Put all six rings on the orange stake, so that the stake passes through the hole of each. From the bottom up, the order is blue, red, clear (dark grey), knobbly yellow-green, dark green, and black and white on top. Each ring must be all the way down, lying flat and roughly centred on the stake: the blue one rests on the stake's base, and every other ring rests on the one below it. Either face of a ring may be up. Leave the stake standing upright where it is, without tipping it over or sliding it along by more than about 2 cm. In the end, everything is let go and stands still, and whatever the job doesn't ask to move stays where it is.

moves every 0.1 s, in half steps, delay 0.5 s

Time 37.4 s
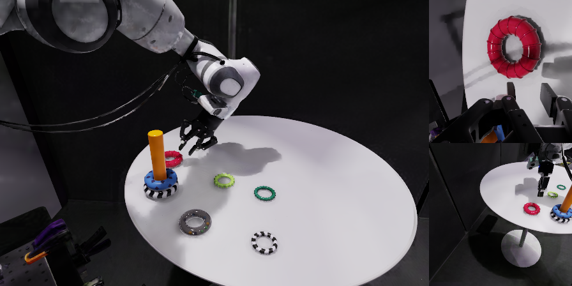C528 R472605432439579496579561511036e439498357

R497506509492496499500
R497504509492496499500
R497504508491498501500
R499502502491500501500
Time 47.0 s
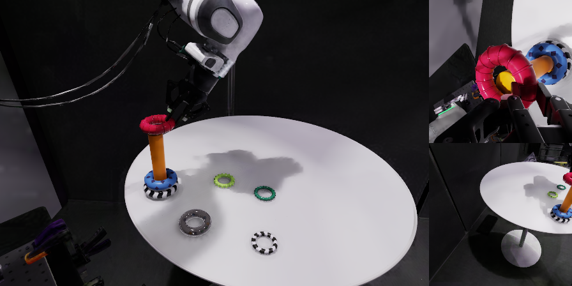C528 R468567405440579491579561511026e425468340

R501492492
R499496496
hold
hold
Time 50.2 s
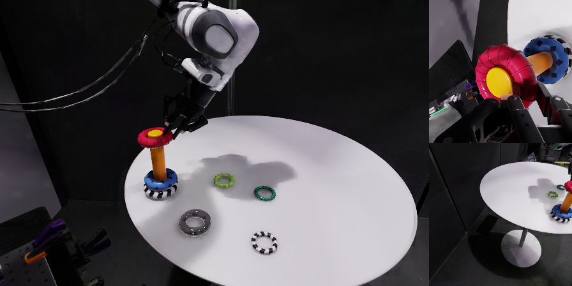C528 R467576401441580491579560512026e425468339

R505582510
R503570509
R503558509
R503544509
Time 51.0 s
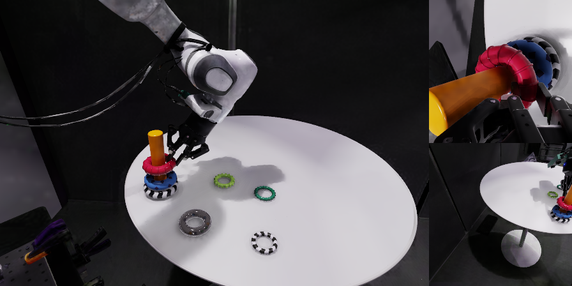C528 R467597401440580491579560512026e431475344

R504514512
R506512513500502500514
R509508511500502500508
R515496511500502500508
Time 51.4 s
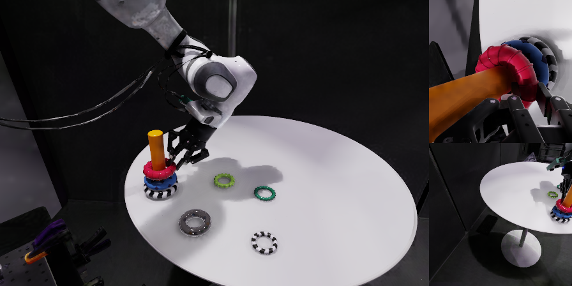C528 R467600401440580491579560512026e432476345

R522486511
R534468513499502502506
R540454511497502501506
R551456485512498496540
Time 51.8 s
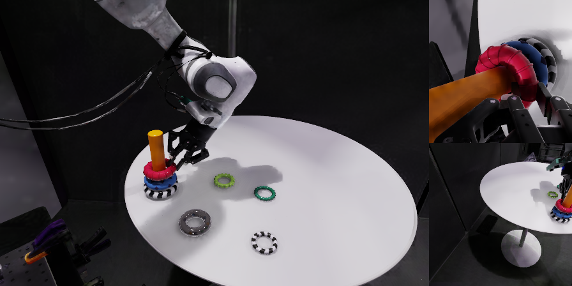C528 R467601401441580491579560513030e432477345

R560466459525494489540
R555486430532492485540
R545500410537494485536
R527506408535496484527
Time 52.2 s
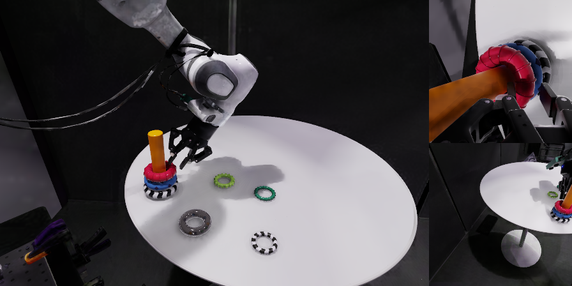C528 R469599403442581492580559513037e432477345

R511514409537496485517
R504516413537496485507
R500518418535496484500
R501520416535496484500
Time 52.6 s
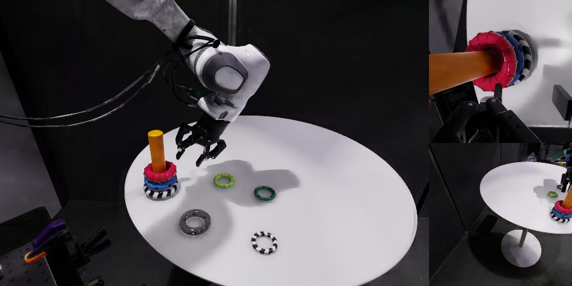C528 R479596398447585498582552522067e432474341

R503522415535496484500
R504520419535496484500
R505520422535496484500
R507518429532498485500
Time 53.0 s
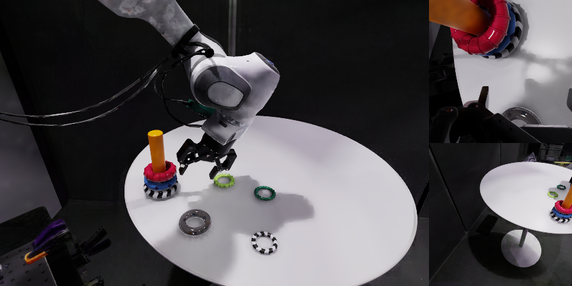C528 R484600385454588511585540534088e431469333

R505514441528498486500
R506510451525500489500
R502504469520500492500
R503502478518500491500
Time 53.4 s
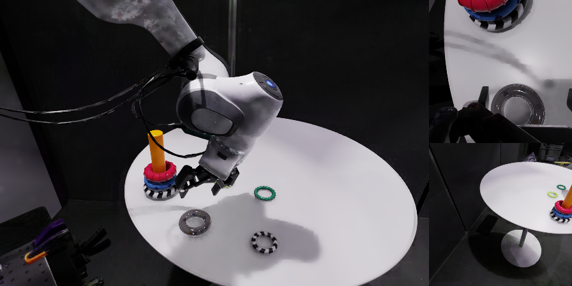C528 R486606372460588524586527543088e430466327

R505500485518500491500
R506500489518500491500
R506500489517502493500
R506500489515502492500
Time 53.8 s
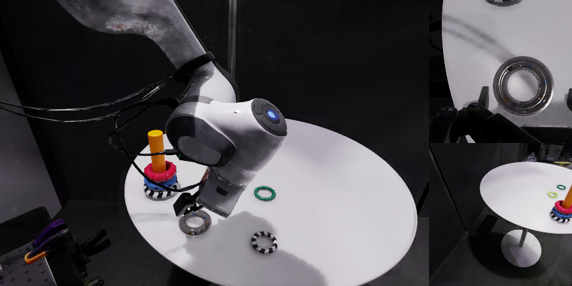C528 R487610362464587534586516549088e432465322

R506502489515502492500
R506502489515502492500
R506502494512502496500
R505500497509504499500
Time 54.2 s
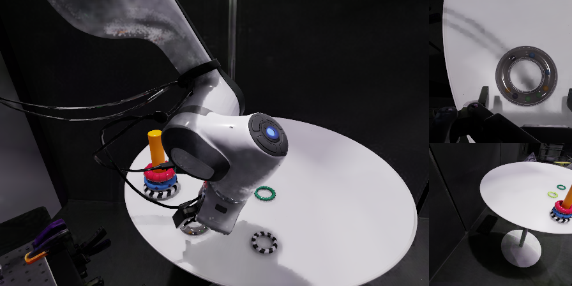C528 R488611358467586540585509551088e432465320

R505498504506504500500
R504498508504504499500
R503498509504504501500
R503498509504504501500
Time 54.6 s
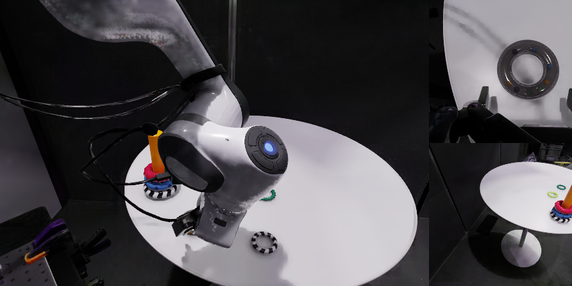C528 R488612356470584545585503553088e433465318

R504500506
R503500503
hold
hold
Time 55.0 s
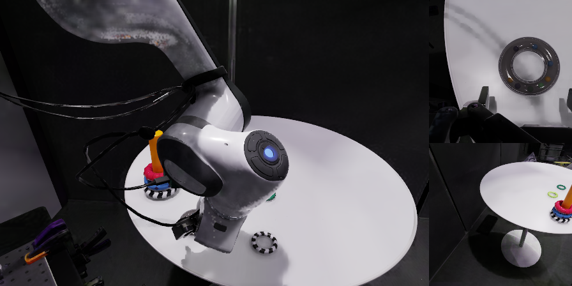C528 R489612355470584546585501553088e433465317

hold
hold
hold
hold
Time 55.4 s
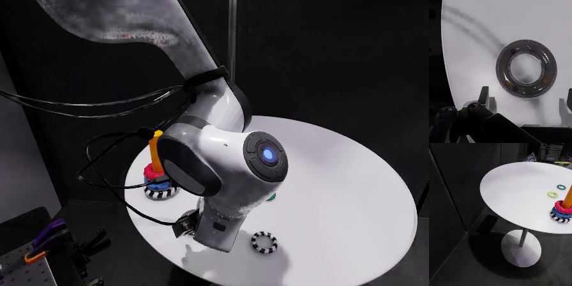C528 R489611356471583547585501552088e433465317

hold
R500514506
R499528515
R495538522
R496544524
R496542524
R497534522
R498524518
R499518515
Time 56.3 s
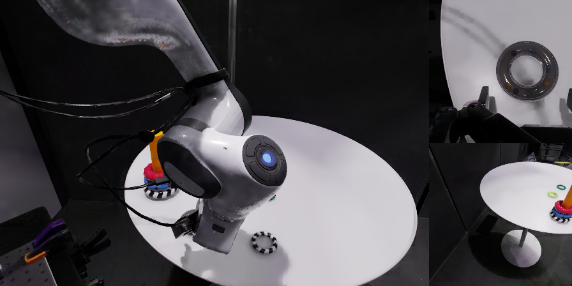C528 R488613357470582548585501552088e434466317

R503512511
R503508509
R504506508
R503506503
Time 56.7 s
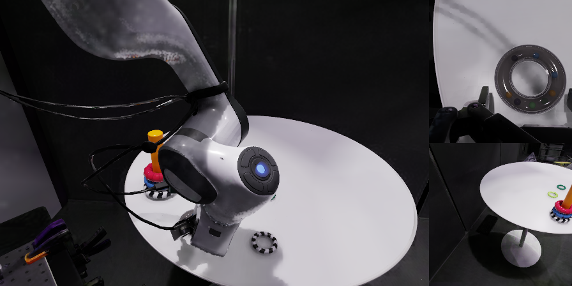C528 R486618360469582548585501552088e437469318

R503506503
R504506501
R502504501
hold
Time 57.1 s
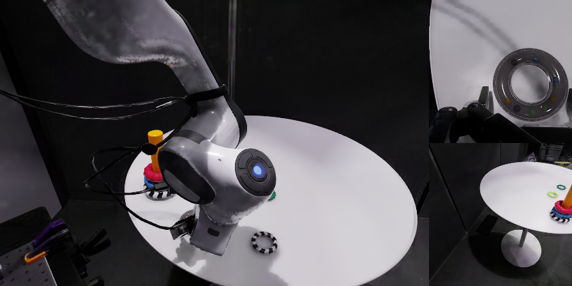C528 R486619362469582549585501552088e438470319

hold
R501500496
R499500496500502500476
R499500497500502500476
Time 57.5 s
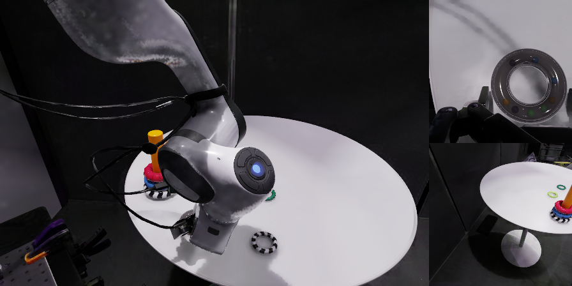C528 R486620362470582548585501552088e438470319

R498500499500502500479
R498500499500500500482
R498500499500500500482
R498500499500500500482
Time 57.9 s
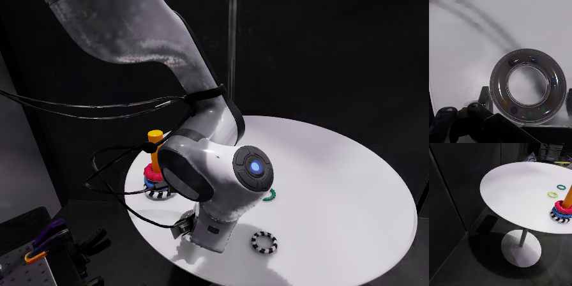C528 R486620363471583548585500552087e438470320

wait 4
R495488503
R492476506
R487448513500498500490
R484422518500496500490
R477384526500494500490
R467354529499494502490
R456338530499492504490
R451332526497492503490
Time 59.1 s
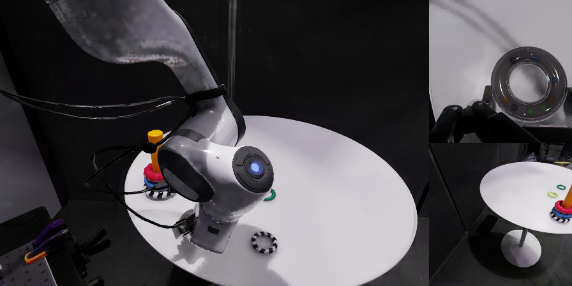C528 R487620363471583548586500552082e437469320

R445336526496492505490
R441342527494492504490
R436352534494492504490
R432360539494492504490
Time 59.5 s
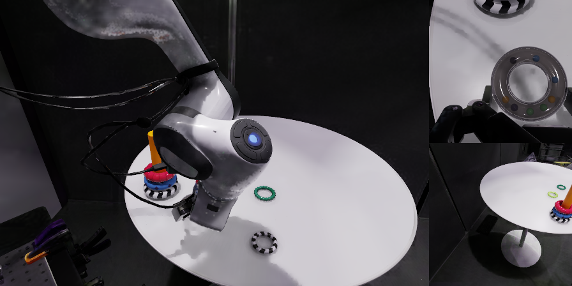C528 R486608368472583549585498553082e430464320

R423378552492492504490
R416394563492492504490
R416432563492492504490
R423464554493492502490
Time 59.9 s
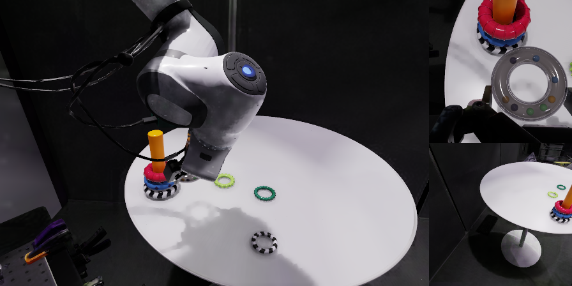C528 R482586375470582549583497556082e415455318

R435488542492494504490
R451498532493498502490
R468498521
R477500518
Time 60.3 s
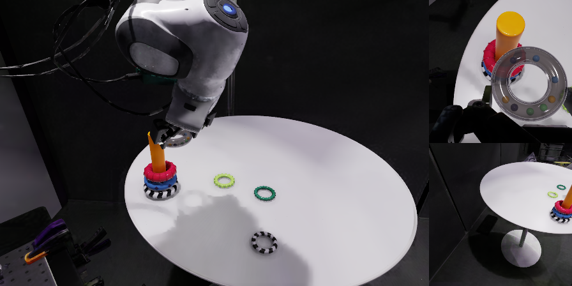C528 R474569386468582548581497558082e402451316

R482498517
R482498515498502499490
R484498516
R485500514
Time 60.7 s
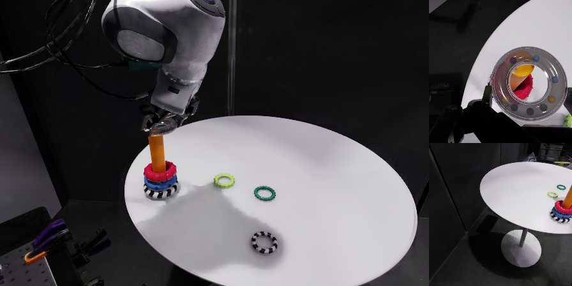C528 R464567394465582545578500562082e398450316

R487500515
R487500515
R490500511
R493498508
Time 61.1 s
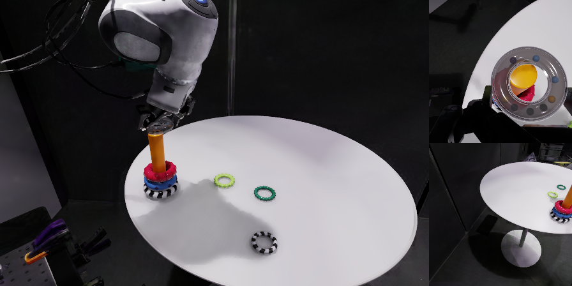C528 R462568397465583544578500563082e397450317

R497498503
R499496502
R499496502
R499496502
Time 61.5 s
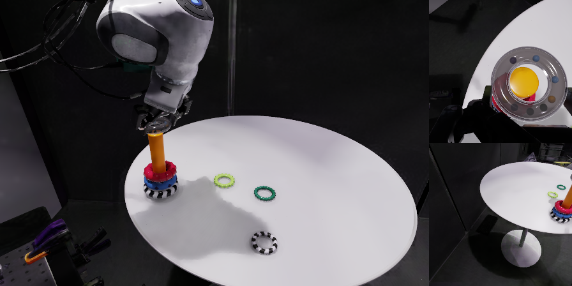C528 R460569399465583544578499563082e397450317

R500496500
R501496498
R501496496
R501496496
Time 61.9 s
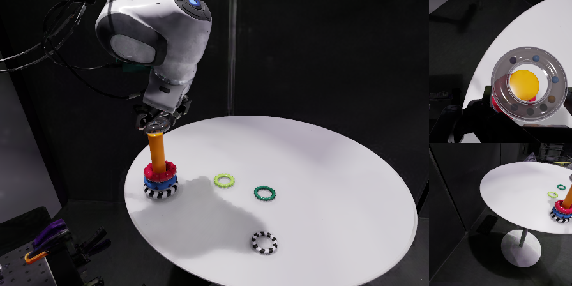C528 R459569399465583544578500562082e397450318

R501496496
R499496496
hold
hold
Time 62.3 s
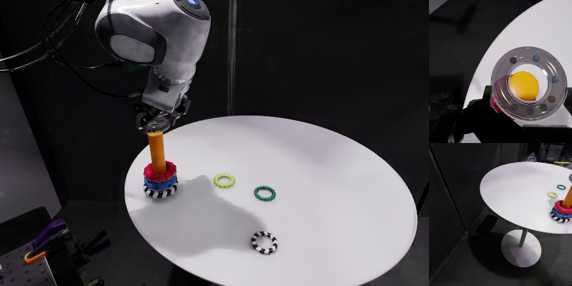C528 R459569400465583544579500562082e397450318

R497500497
hold
hold
hold
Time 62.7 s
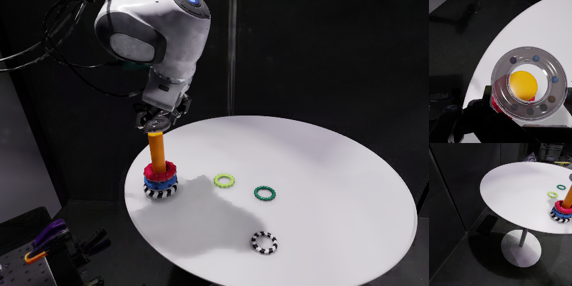C528 R460568400466583544579500561082e396450317

hold
R498504499
R499508497
R499508497
R500508500
R502508501
R502506501
R504506501
R503504503
R503508503
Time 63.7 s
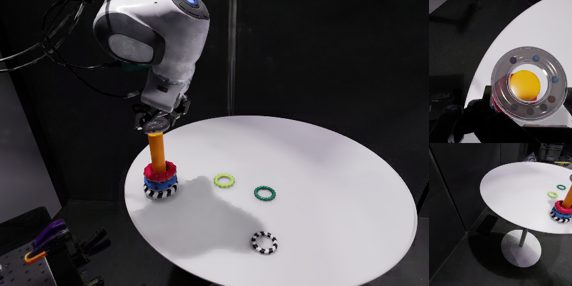C528 R459569399466583544579500561082e396450317

R503512503
R503524503
R505534504
R505542504
R506548506
R506554508
R507560511
R507570511
R505578510
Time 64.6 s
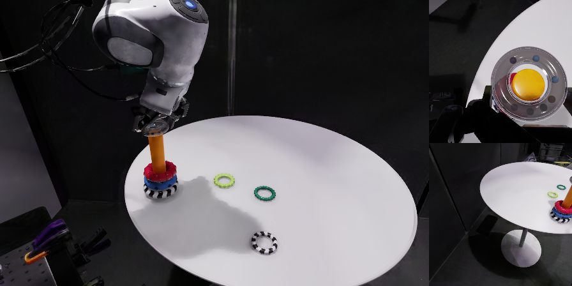C528 R458571398465583543579501561082e397450318

R505582510
R505584510
R505582510
R504580512
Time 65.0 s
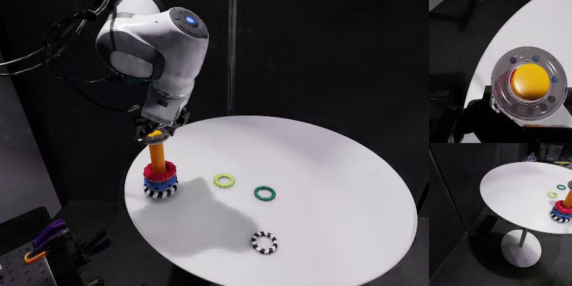C528 R458577398466583543579501561082e400451319

R504568512
R504558514
R506542515
R507530517
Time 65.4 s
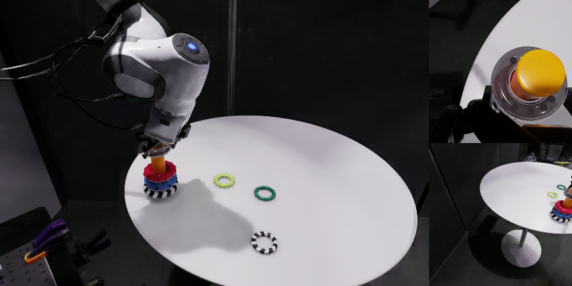C528 R458587398465583543579501561082e407453322

R509520518
R509514518
R509512518
R509512518
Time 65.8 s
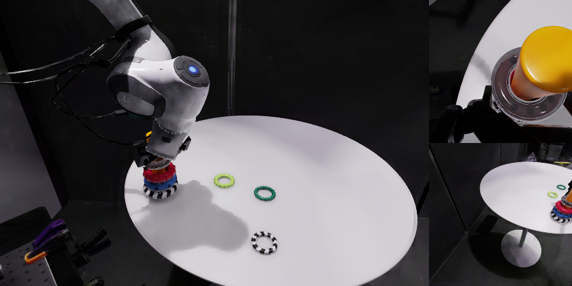C528 R458596397465583543579501561082e412455325

R508510515503498499514
R506510508502498501506
R506506502500498500506
R504502499
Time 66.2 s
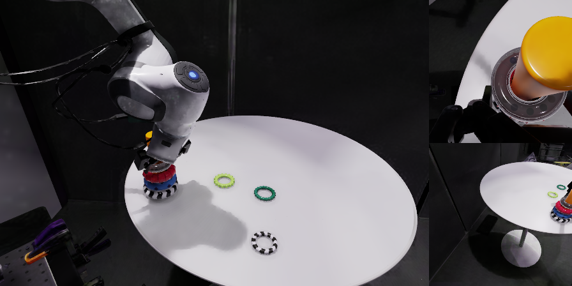C528 R458597397465583543579501561082e414456326

hold
R499496497
R499496497
R497496497
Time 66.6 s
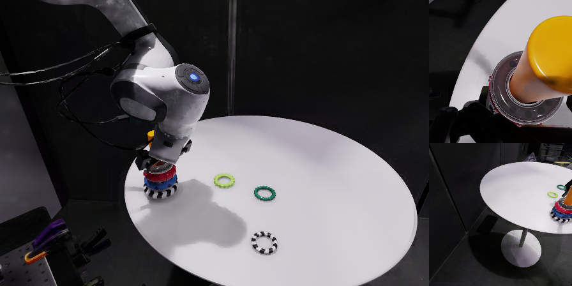C528 R458599399465583544578500562088e415457327

R497496497
R497496497
R501492492
R506486487
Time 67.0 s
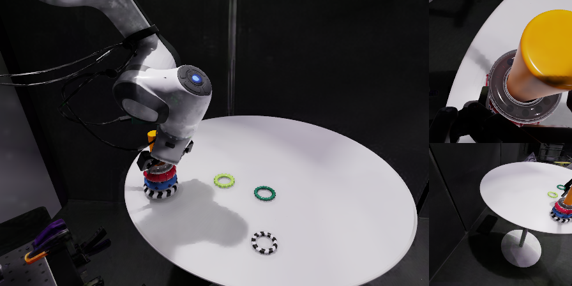C528 R459599399465583544578500562088e416458327

R514474477
R520464466
R542460468499498502494
R562460472501498504494
R559468480
R568490493500500506500
R572512505497500508500
R581532516497498508500
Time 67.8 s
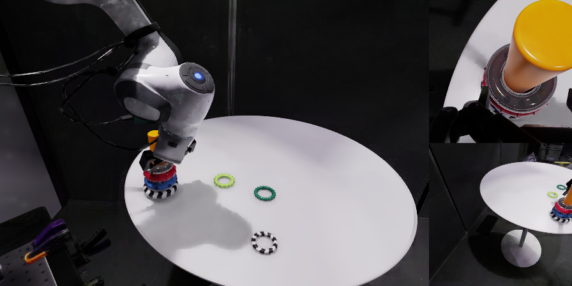C528 R462597397467583544579499562087e415457327

R566536516497498509500
R570546519497498509500
R570552523499500510500
R577556528499500508500
